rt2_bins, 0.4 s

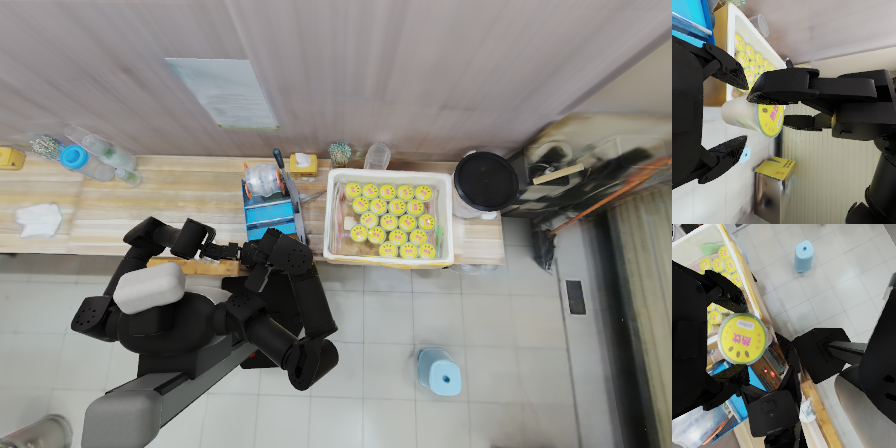R 198 -353 508, 0 0 -100, 49 87 0, 85. L 194 -349 472, -10 -95 -31, -99 11 0, 85. Camera 90 -529 1456, 22 0 -98, -5 -100 -1

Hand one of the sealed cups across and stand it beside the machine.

0 128 128 128 128 128 128 68 127 121 128 128 128 128 19
